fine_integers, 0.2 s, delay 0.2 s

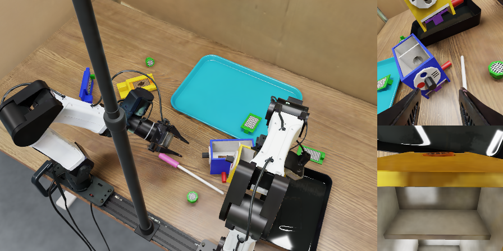R 238 -201 163, -9 16 -98, -96 -26 5, 70. L 212 25 123, 17 -91 -39, -93 -2 -36, 40. Camera -259 -285 1067, 48 29 -83, 51 -86 -1
23842,-20144,16291,-24266,18646,2583,7032,21168,2496,12323,14134,-17605,13202,3996

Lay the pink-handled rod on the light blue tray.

23863,-20142,16311,-24266,18628,2560,2855,22111,7611,10262,14217,-17276,11435,4640
